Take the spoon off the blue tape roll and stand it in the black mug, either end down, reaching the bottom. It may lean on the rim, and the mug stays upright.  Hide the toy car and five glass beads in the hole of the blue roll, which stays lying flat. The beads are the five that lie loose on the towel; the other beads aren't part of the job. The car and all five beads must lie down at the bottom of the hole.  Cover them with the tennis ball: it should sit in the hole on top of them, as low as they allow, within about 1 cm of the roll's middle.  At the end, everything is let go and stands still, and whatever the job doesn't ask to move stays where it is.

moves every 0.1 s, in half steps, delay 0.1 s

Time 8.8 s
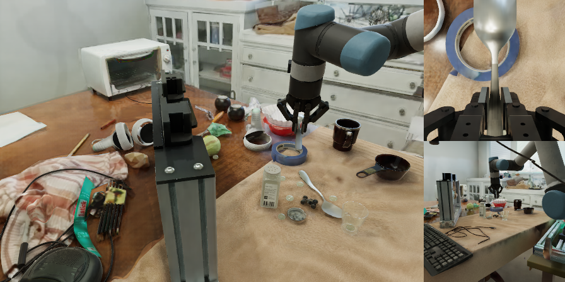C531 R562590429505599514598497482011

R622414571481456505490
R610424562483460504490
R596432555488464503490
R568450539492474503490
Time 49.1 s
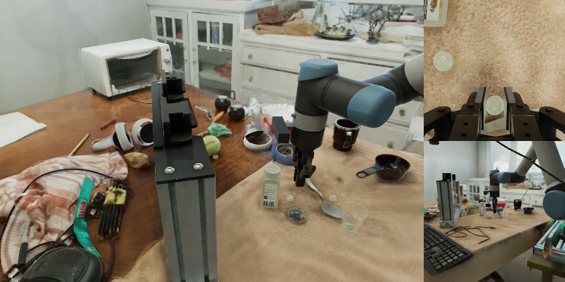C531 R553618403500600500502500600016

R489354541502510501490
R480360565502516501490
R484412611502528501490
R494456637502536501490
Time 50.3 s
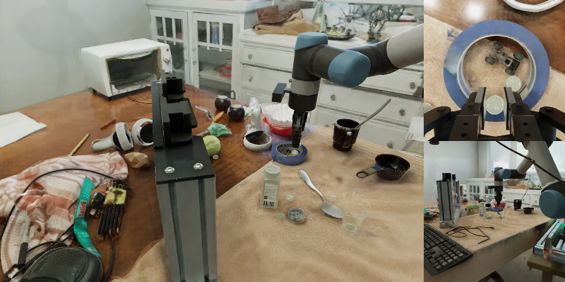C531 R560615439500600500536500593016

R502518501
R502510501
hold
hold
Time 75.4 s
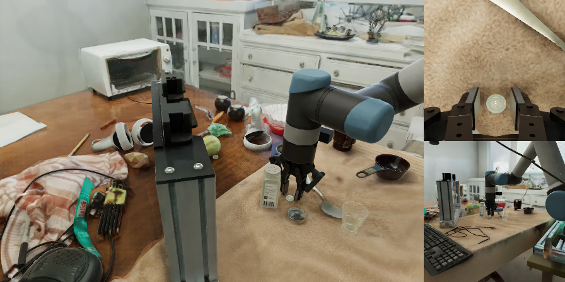C531 R546622392500600501575501434028

hold
hold
hold
R500502500500500500472
R500502500500500500472
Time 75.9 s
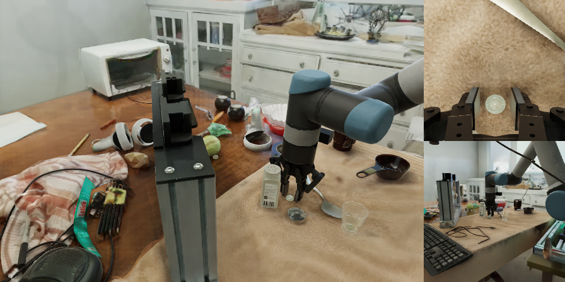C531 R546622392500600500575500434027

R500502500500500500474
R503498499498500499484
R503482512498500499484
R505468524500498500484
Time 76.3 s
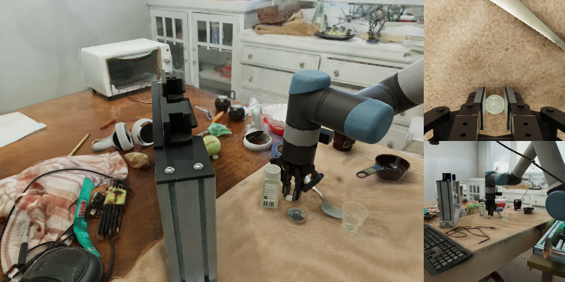C531 R546622392500600500575500434017

R509456569502494501490
R515452605502490501490
R521456640500488500490
R523464646499488502490
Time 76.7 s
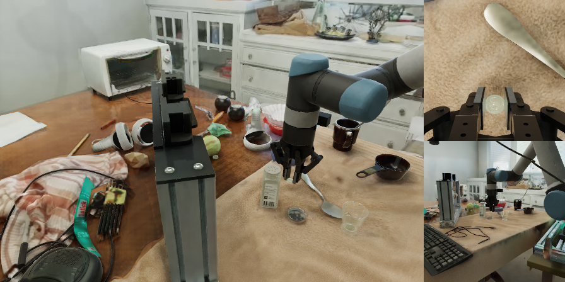C531 R549616405500600500578500437017

R522476643499488502490
R520482633500490500490
R516498603500492500490
R511510579500494500490
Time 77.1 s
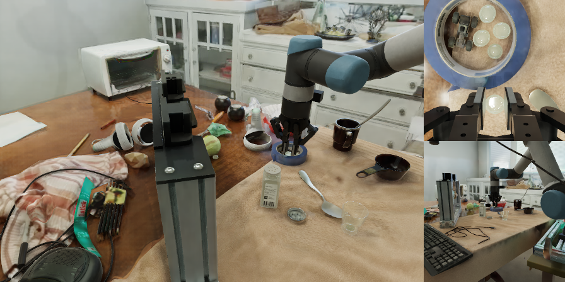C531 R553612430500600500582500443017

R506520540
R501522518
R499514502
R499506502
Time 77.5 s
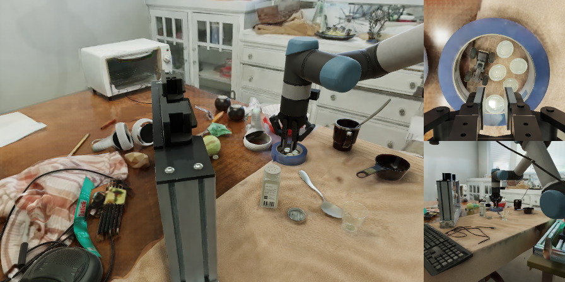C531 R554615437500600499583500444017

hold
hold
R500500500502500501514
R500498500502500501505
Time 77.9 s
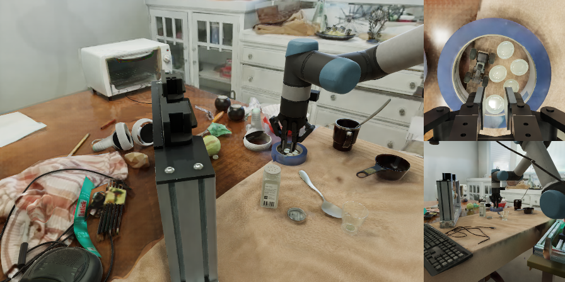C531 R554615437500600500583500444017

R500478500500500500505
R499452502
R501426498500484500500
R502412496502468501500
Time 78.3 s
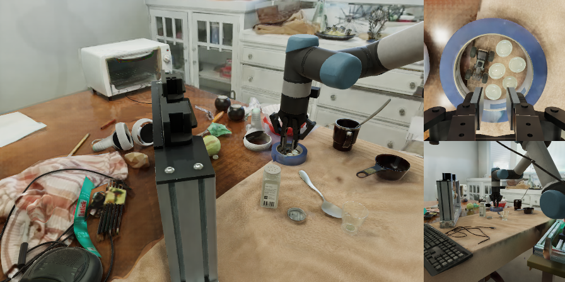C531 R554611437500600499584499445022

R502422496502462501500
R501438498502470501500
R501468498502484501500
R500480500502494501500
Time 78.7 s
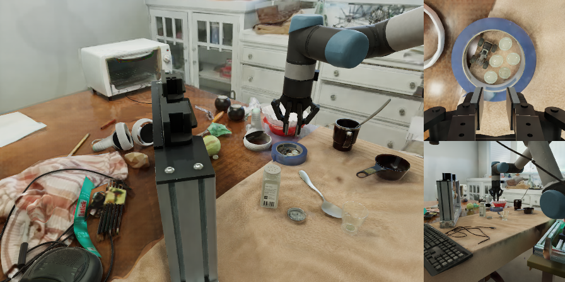C531 R554600436500600499593499464022

R499492502
R499492502
R500492500
R499492502
R500496500
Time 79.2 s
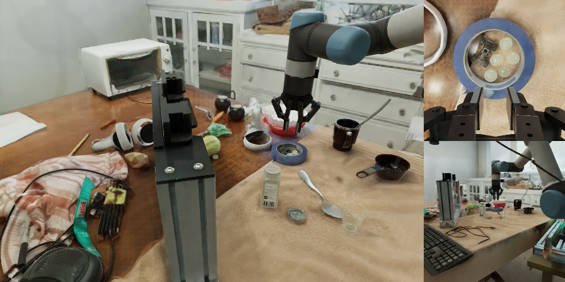C531 R554599436500600499593500464022

hold
hold
hold
hold
